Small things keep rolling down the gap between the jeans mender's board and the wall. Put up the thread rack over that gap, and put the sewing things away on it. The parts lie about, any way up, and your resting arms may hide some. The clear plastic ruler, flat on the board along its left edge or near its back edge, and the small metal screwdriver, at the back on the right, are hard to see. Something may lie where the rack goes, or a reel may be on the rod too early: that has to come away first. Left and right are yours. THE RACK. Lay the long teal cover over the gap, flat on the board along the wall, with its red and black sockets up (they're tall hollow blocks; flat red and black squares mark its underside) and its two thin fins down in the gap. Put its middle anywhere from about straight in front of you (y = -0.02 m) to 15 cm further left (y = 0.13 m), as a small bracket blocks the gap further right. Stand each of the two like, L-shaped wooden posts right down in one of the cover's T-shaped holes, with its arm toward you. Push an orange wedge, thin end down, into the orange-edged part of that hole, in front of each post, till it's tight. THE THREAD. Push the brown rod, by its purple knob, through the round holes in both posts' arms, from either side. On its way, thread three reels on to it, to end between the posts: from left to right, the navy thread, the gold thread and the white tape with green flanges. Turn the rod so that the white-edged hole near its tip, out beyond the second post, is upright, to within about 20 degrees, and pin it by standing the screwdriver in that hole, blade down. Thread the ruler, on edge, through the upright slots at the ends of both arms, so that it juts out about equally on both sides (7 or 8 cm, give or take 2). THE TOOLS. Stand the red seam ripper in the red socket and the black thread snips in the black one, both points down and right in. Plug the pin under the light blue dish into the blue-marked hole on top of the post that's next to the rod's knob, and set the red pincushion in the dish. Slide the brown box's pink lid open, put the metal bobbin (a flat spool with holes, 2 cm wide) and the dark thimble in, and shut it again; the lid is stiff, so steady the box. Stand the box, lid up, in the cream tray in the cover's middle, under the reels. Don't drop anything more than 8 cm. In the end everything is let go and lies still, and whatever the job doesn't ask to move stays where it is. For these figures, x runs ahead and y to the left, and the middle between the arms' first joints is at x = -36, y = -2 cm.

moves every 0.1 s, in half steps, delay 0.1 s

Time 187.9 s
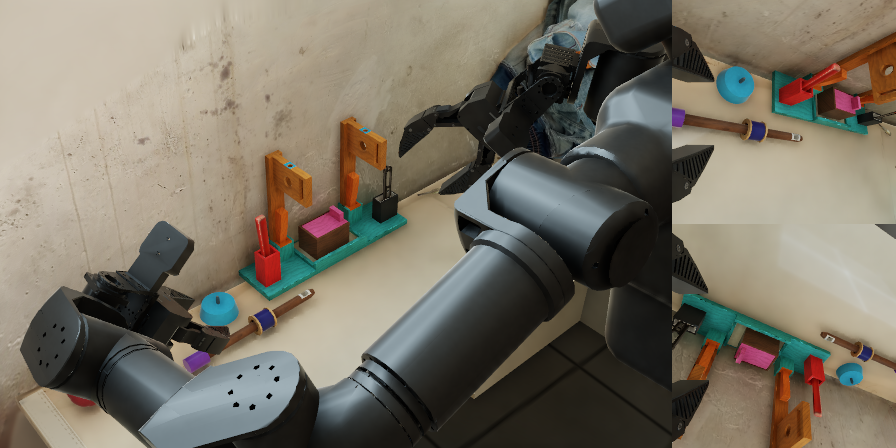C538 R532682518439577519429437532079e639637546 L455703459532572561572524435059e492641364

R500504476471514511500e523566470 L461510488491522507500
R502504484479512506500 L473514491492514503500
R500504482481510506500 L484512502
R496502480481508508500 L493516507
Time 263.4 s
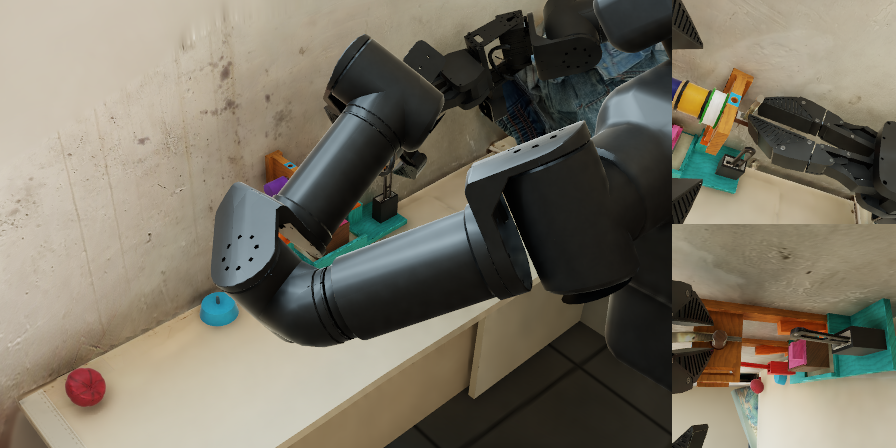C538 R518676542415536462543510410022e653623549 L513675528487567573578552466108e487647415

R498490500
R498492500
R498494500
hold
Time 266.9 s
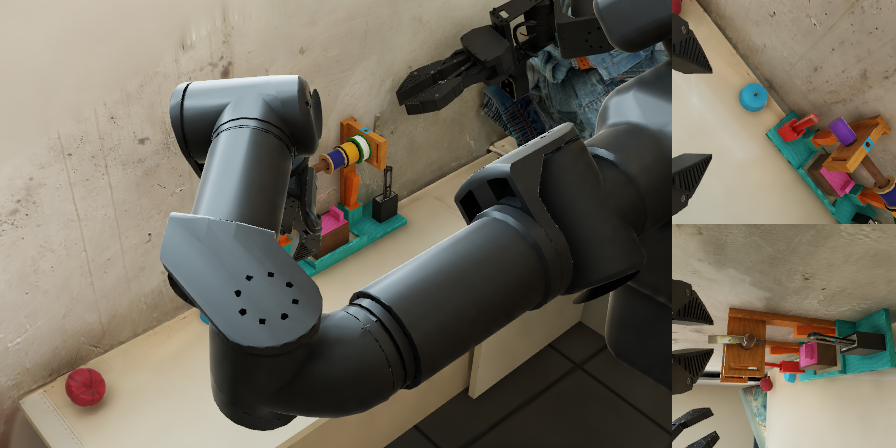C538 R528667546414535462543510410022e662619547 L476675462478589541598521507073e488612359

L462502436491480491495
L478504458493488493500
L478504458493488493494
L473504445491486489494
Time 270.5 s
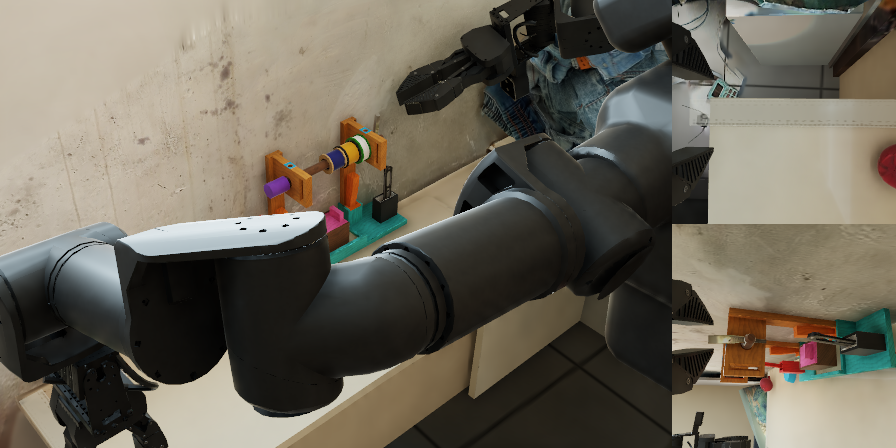C538 R528667546414535462543510410022e662619547 L440709397500600500576500565063e491602356

L502518496
L500516496
L502510498
L504504500
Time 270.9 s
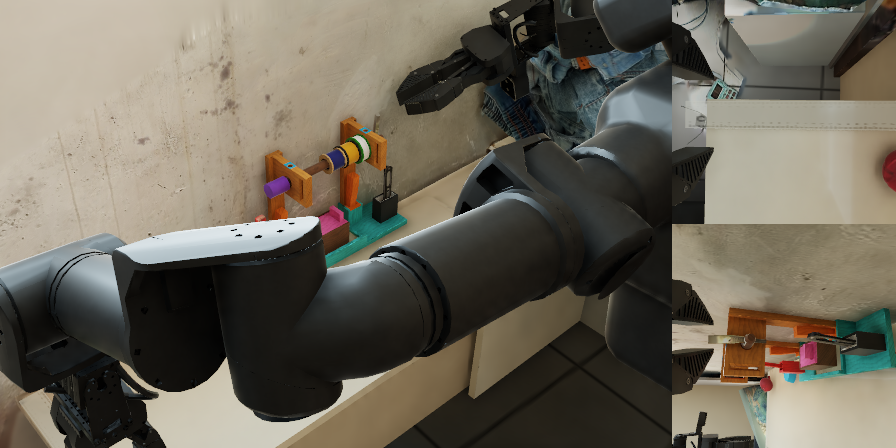C538 R528667546414535462543510410022e662619547 L440712397499600500576500565063e491603356

L504502500
L502504500
L502502500
L502502502
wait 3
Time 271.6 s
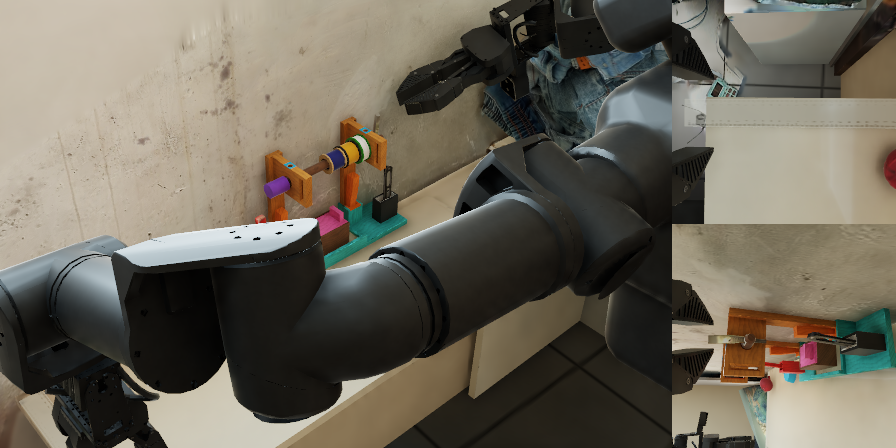C538 R528667546414535462543510410022e662619547 L440712397500600500576500565063e491604356

hold
L502516498500500500488
L502534498500500500488
L502542498500500500480
L502536498500500500486
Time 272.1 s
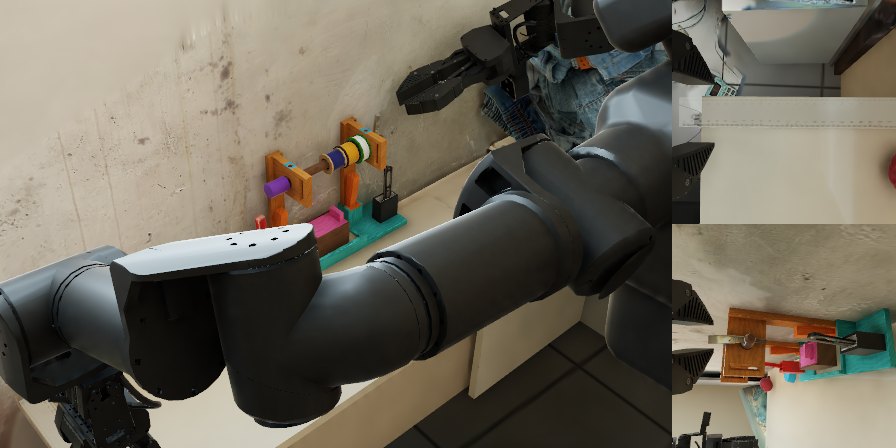C538 R528667546414535462543510410022e662619547 L440716397500600501576500565052e491605356

L500528498500500500491
L500522498
L500518500
L500516500
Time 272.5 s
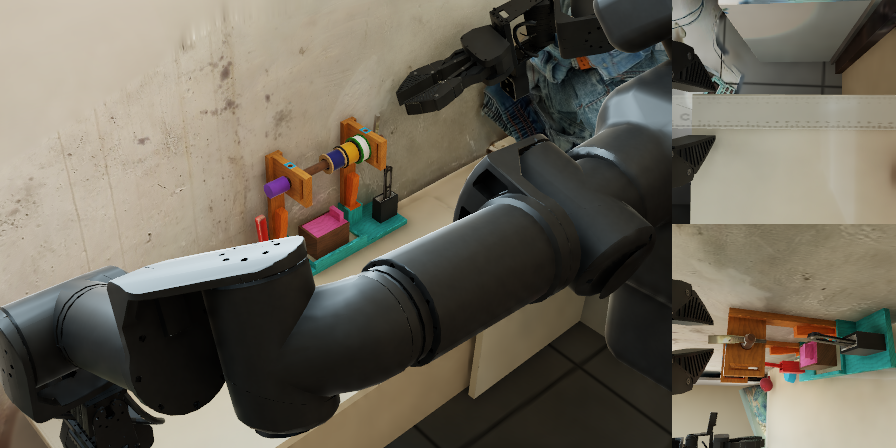C538 R528667546414535462543510410022e662619547 L440722397500600501576500565041e490609357

L500516500
L500512498
L500508498
L500506500
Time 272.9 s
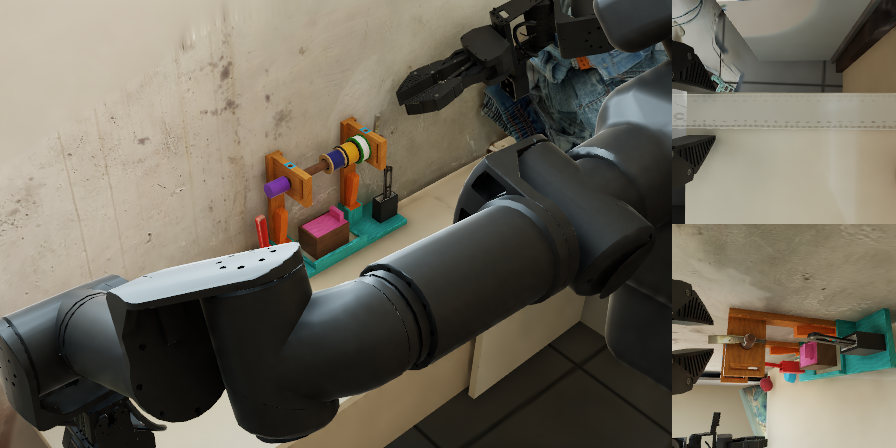C538 R528667546414535462543510410022e662619547 L440724397500600501576499565041e490610357

L500506500
L500506500
L498506498
L498506500
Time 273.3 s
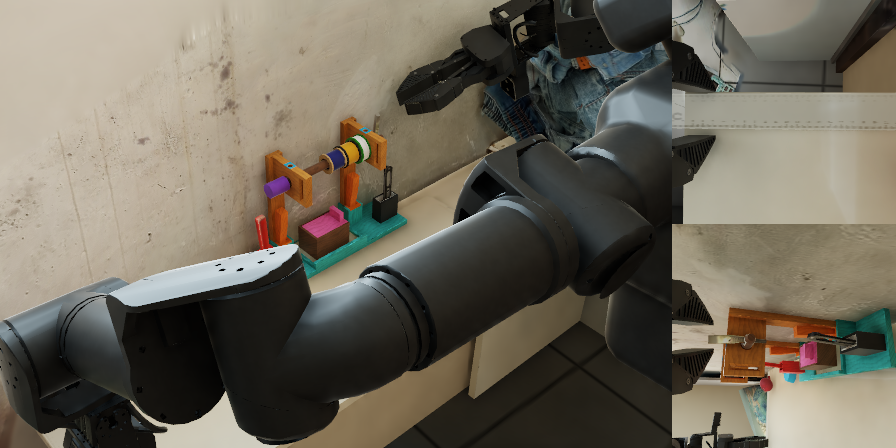C538 R528667546414535462543510410022e662619547 L440725397500600501576500565041e489611357

L500504500
hold
hold
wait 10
L502500500500500500485
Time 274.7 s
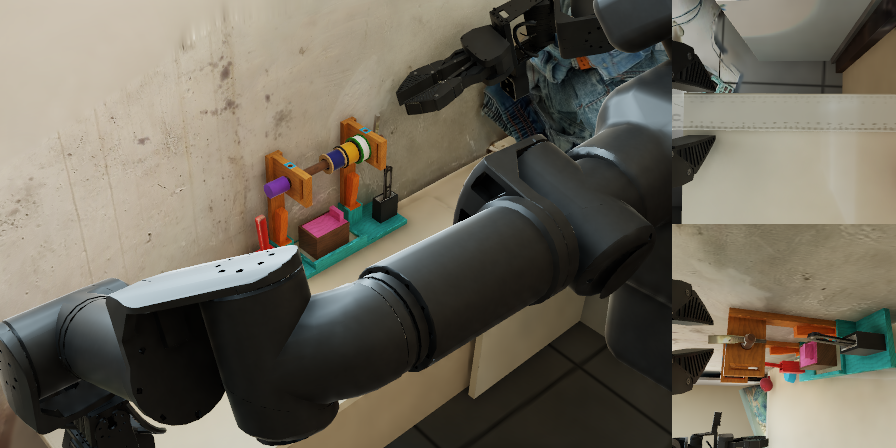C538 R528667546414535462543510410022e662619547 L440725397500600501576500565041e489611357

L502498500500500500485
L500500498500500500488
L502502498500500500493
L502502498500500500493
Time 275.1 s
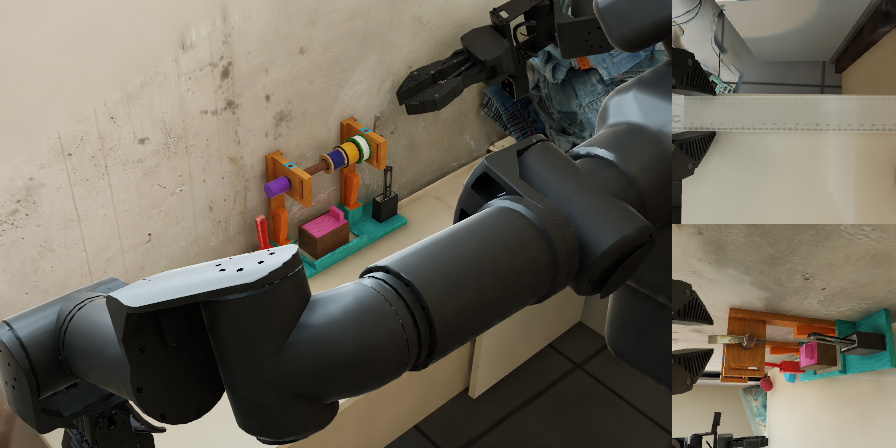C538 R528667546414535462543510410022e662619547 L440725397500600501576499565033e489611357

L502502498498500500493
hold
hold
hold
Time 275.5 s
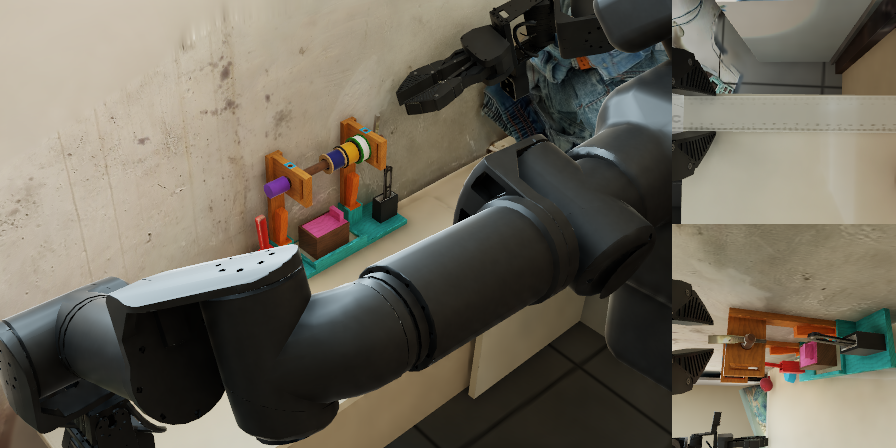C538 R528667546414535462543510410022e662619547 L440725397500600501576500565033e489611357

hold
R485494488494506495513 L505482492
R470488479491514491513 L507464487
R463478470487516491526 L492446475501506508490
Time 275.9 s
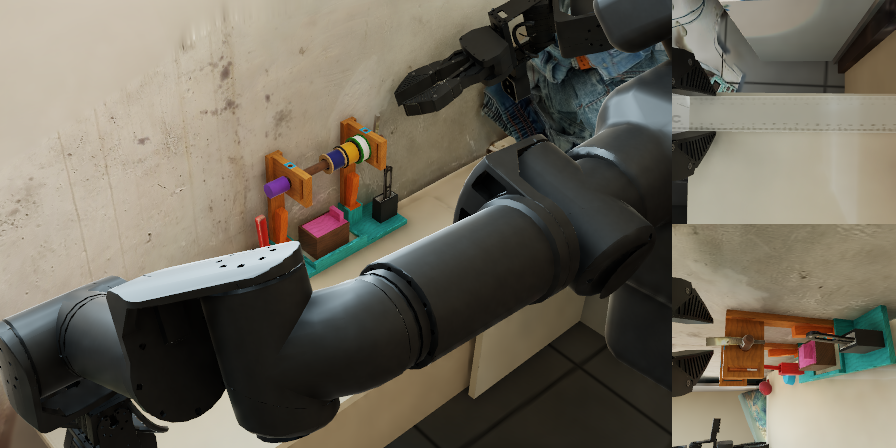C538 R525666545413537466538505408032e661618548 L441722395500600500576500565033e491606356

R461478468485518490520 L481440470503512514490
R468484475487516493514 L485452468501510514504
R471484473487516493519 L475462469502512518500
R468484475483520488516 L461460466504518524500
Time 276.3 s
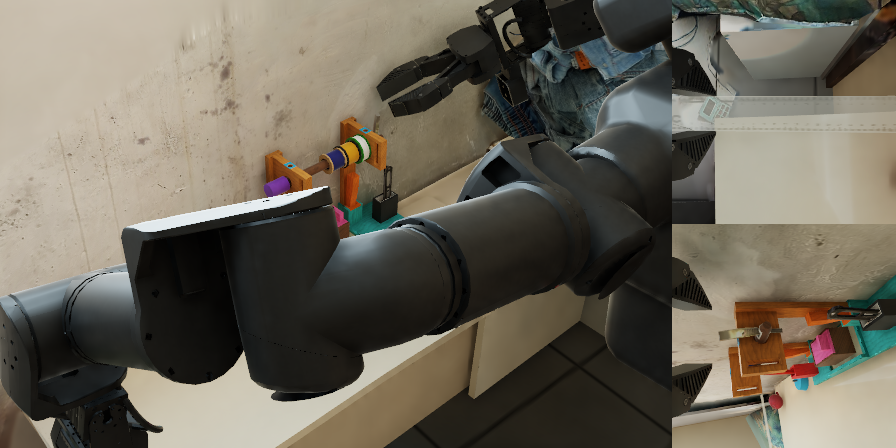C538 R519664541412539475524492403054e658617549 L436712389489599502580508559033e495594354

R474484475489512493511 L471470473500514518500
R472482477489514493517 L491462489502514520490
R468486477481524488514 L494442499503520528490
R461480466479524488523 L509436507503522530504
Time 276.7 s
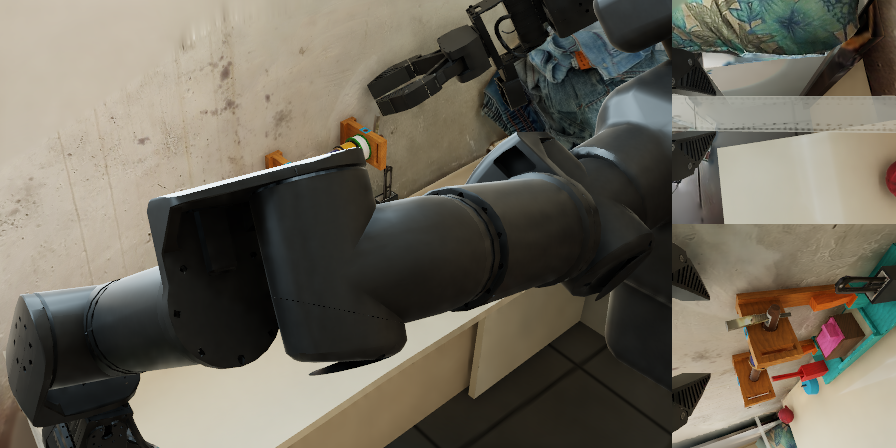C538 R513661537412544483508479403075e653615550 L431703385471595505584523548033e503584350

R463482470479524486517 L530448525503522530500
R465482472479526486524 L543460536503522530500
R462480474479526488517 L546466539505522529500
R462482474479526488515 L544472543505522529500
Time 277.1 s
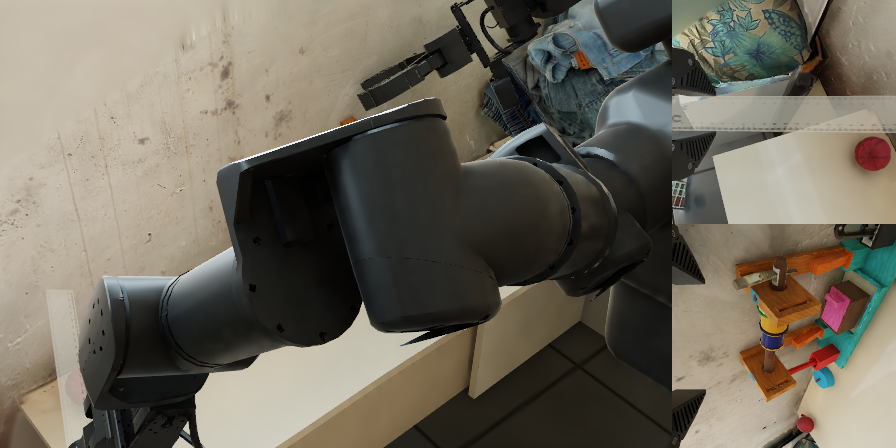C538 R506658532415551493486464408100e644615550 L437694391451586513584542535033e514576346

R460480474479526486508 L538474544503522530490
R459480472479526488500 L531478551503522528490
R457478472479526488500e438510494 L523480555505522529504
R455480467479526486500 L512482558505524531500
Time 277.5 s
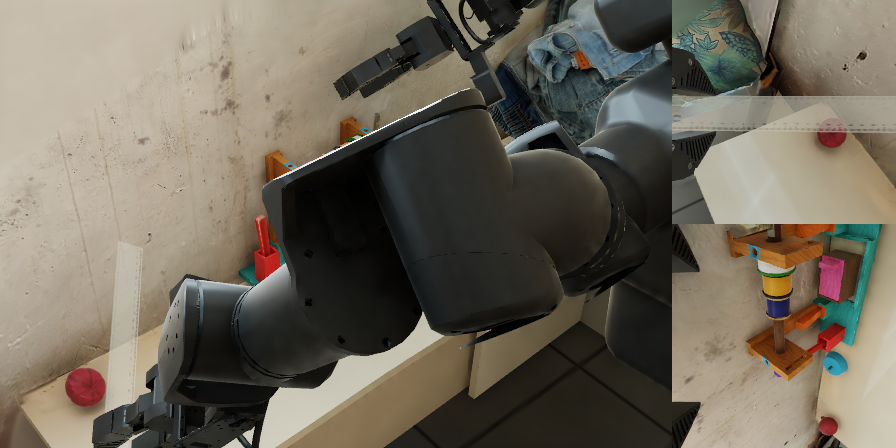C538 R499654527420560502464454419108e633615550 L442689401435572524576561522033e518574344

R451478465479526488500 L506486557503522530500
R457482468483520490500 L502490559503522528500
R462484474487516493500 L498490558503522528500
R477490488492508497500 L494492558503522528500
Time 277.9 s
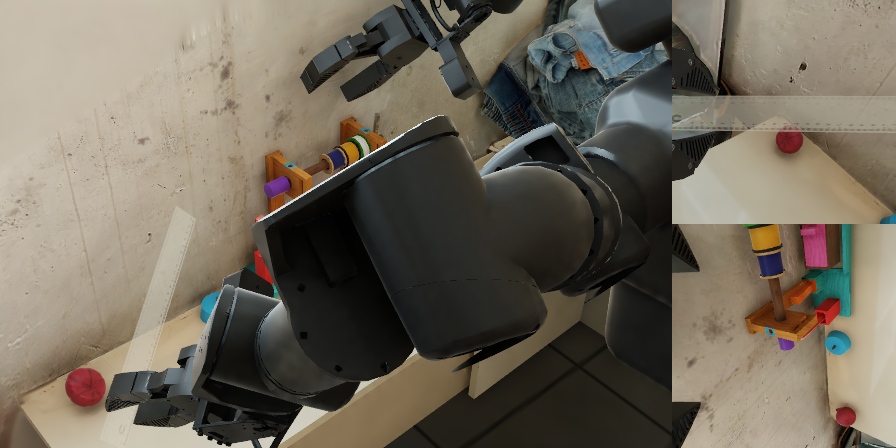C538 R492651522425566506449448431108e622615548 L442686411426557536565575512033e516578343

R491496493 L492494558503522530500
L486496555503522530500
L485496553501520530500
L480494554501520530500
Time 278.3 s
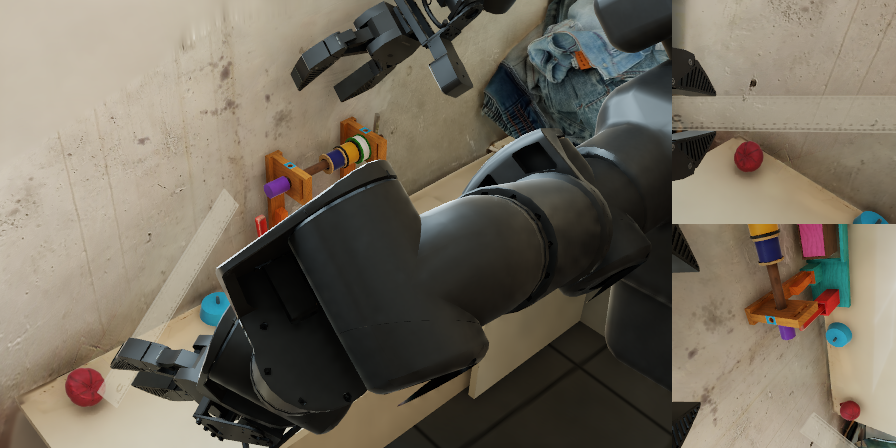C538 R490650520426567506447447433108e619615547 L440684425422537551545589504033e507588345

L482494558503522530500
L478492560503522532500
L478494562503520532500
L479492566503520530500
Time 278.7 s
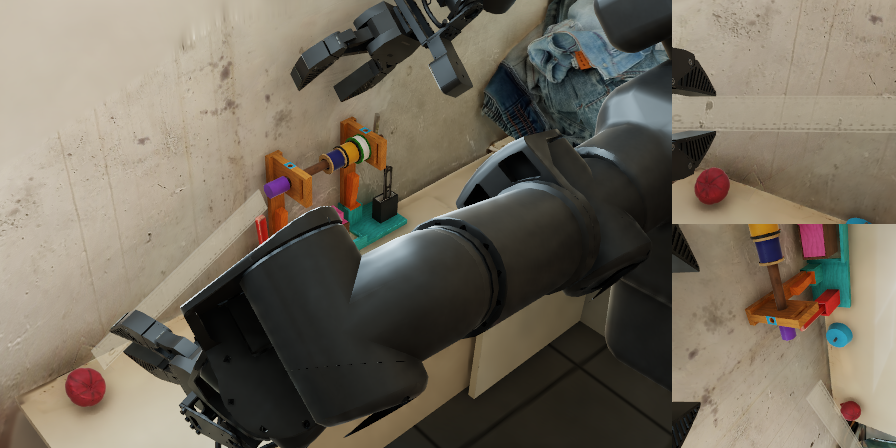C538 R490650521426567506447447434108e619615547 L436682438426518565523597500033e500598348

L481492566501518528500
L484492543502510518500
L490492537503508514500
L494492540501508514500
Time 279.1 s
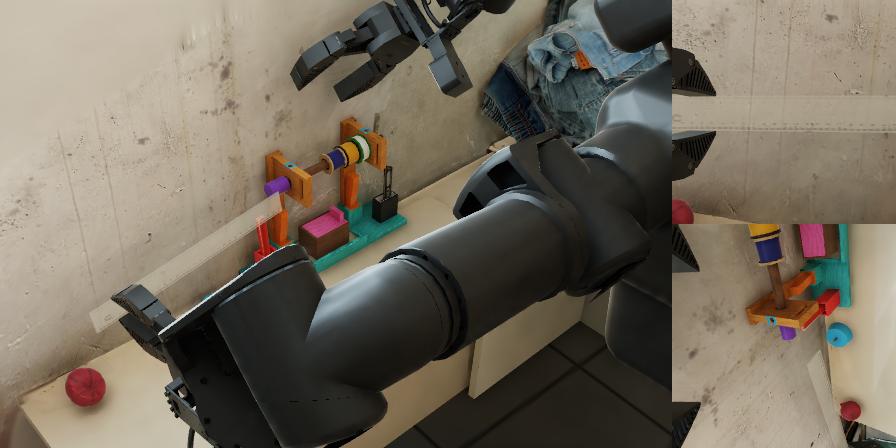C538 R490650520426567506447447434108e619615547 L434682449431506572509600500033e495607351

L496492540501508512500
L495494532501506510500
L493496525501504508500
L495496514
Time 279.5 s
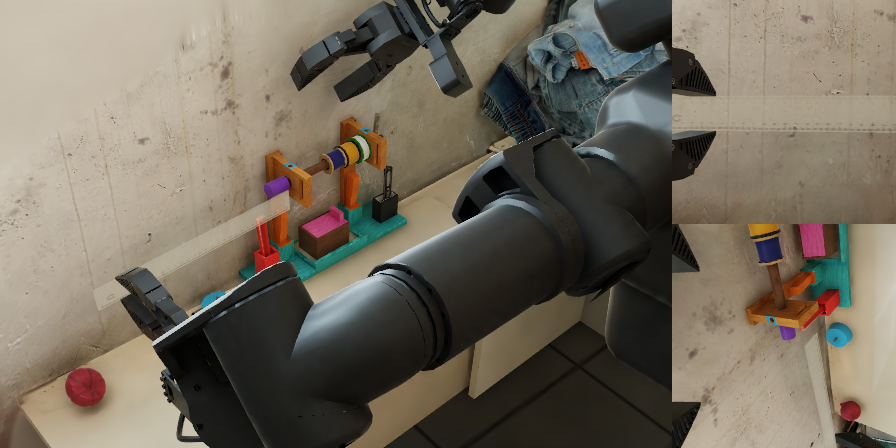C538 R490650520426567506447447434108e619615547 L435681456435501576501600500033e493612352

L497496510500500502490
L501496510
L505496515500500502504
L507494515
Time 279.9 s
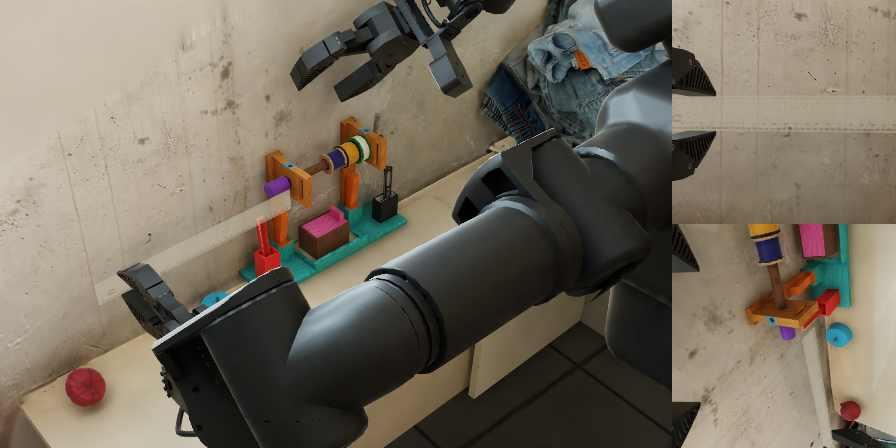C538 R490650520426567506447447434108e619615547 L435681458435500576500600500033e492613353

L507494515
L505494515500500500490
L501496510500500500504
L499494506
